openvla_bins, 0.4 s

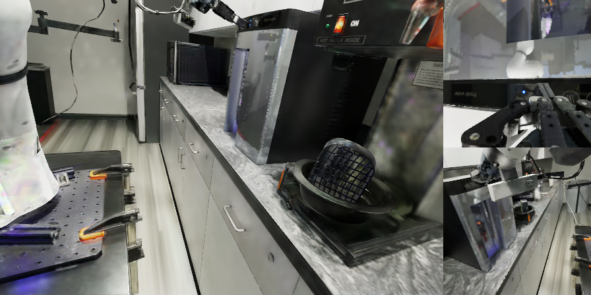R 63 -382 662, 85 53 8, 14 -38 92, 0. Camera 263, 12 -91 -40

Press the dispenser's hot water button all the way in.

105 121 135 128 128 128 0
